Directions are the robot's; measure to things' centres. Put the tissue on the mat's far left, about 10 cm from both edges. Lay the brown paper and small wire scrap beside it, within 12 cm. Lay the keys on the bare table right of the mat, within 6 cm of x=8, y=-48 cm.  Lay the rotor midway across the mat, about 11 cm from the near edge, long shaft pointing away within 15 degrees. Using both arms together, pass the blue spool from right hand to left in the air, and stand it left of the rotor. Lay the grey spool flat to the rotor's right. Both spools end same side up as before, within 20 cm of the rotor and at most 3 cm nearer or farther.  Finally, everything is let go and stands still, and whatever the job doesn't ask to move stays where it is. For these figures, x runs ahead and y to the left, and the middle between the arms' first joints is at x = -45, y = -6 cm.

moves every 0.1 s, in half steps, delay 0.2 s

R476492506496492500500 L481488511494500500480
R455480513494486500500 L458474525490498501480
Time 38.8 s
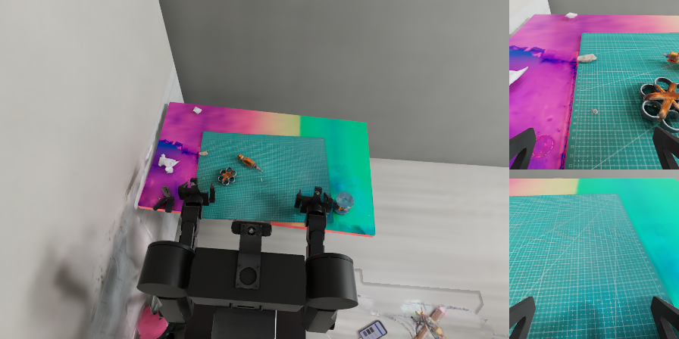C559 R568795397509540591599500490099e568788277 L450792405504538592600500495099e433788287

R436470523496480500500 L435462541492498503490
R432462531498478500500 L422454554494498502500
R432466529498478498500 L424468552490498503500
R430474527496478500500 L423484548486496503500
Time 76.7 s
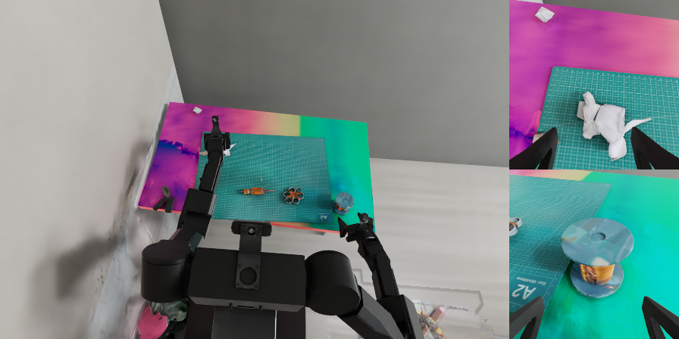C559 R602796371478538590597501524084e619751255 L464779453493571570600500509061e444770350

L448538476502486500500
L437558467498482500500
L450552470496488502500
L469540486498492502500e487510483
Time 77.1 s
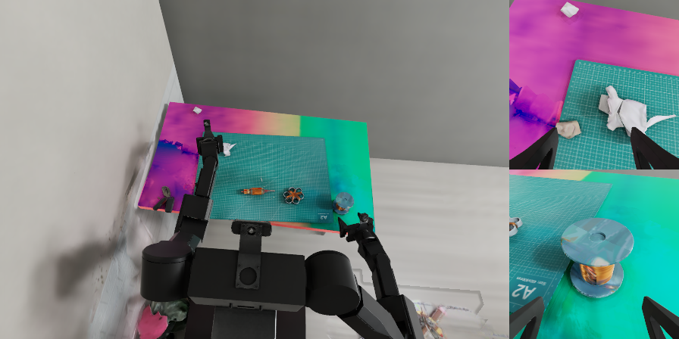C559 R602796371478538590597501524084e619751255 L456784449488570570598499517061e441773346

L478536498500490500500
L478546496496490500500
L485550491494494500500
L491542491496494500500
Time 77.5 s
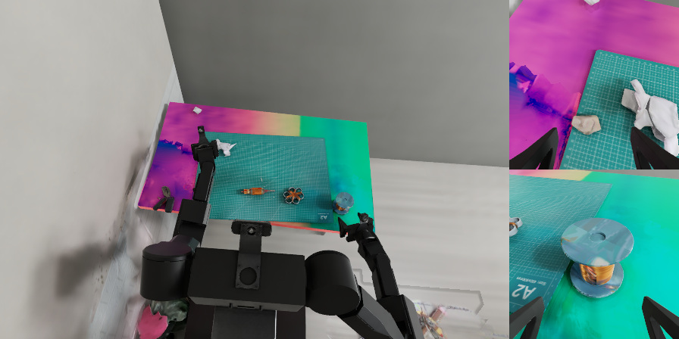C559 R602796371478538590597501524084e619751255 L451788449483569570597500523061e440775343

L491540489496494498500
L495538488494496498500
L499536488494496498500
L501534490496496498500
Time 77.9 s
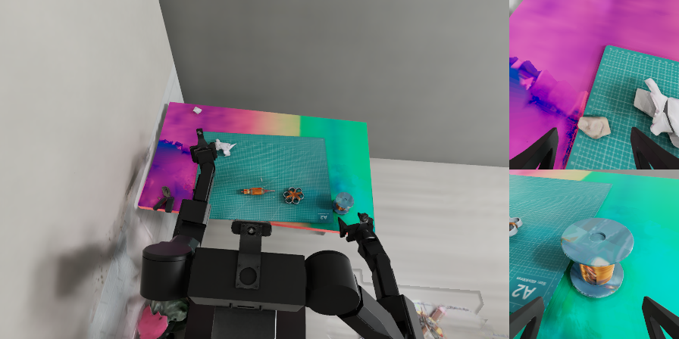C559 R602796371478538590597501524084e619751255 L449792449480569570597501526061e440775343

L501536490496496496500
L501532490
L501526488
L503520490
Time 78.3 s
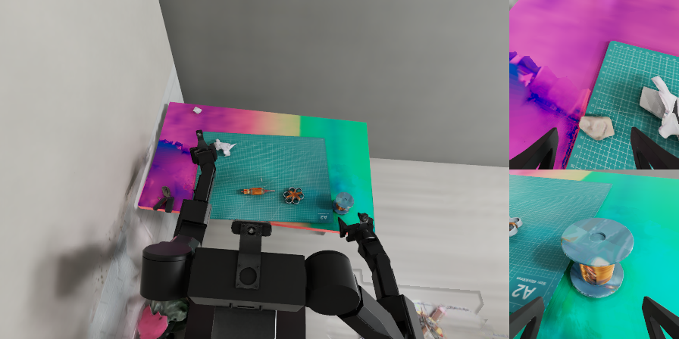C559 R602796371478538590597501524084e619751255 L448795449479569570596502528061e440775343

L505518490
L505518490
L505518490
L503516490
L500510494
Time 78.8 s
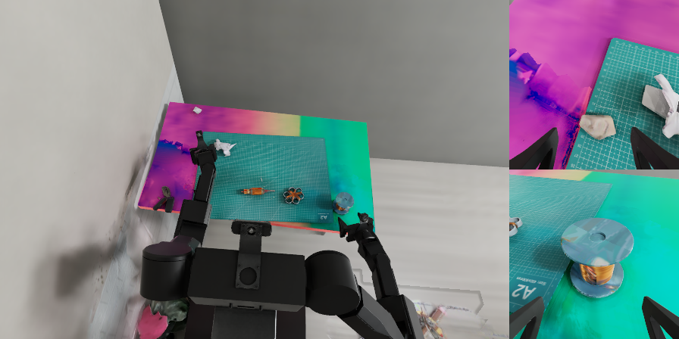C559 R602796371478538590597501524084e619751255 L449796449479570569596501528061e441775342

hold
hold
hold
L501514508500502500500
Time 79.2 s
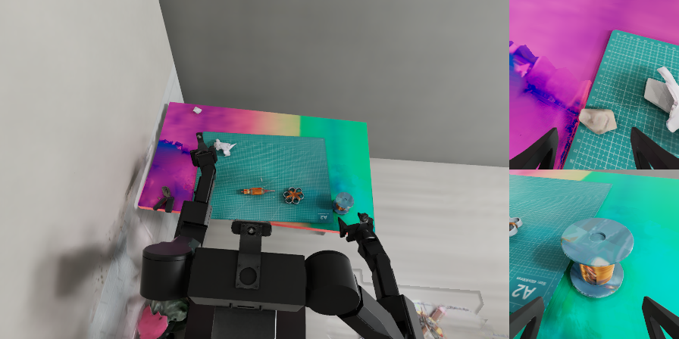C559 R602796371478538590597501524084e619751255 L449798448479570568596501528061e441776342

L501528516500506500500
L499532518
L494522521
L494508521
L494502521
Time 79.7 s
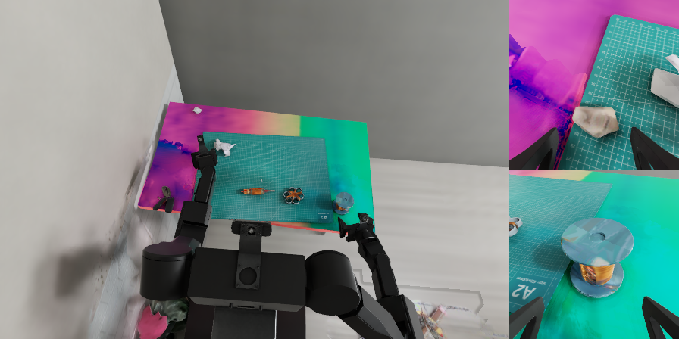C559 R602796371478538590597501524084e619751255 L449805449481571568597501526061e441776342

L495502512500500500495
L496502506498500500495
L494502504498500502492
L494500504498500502492
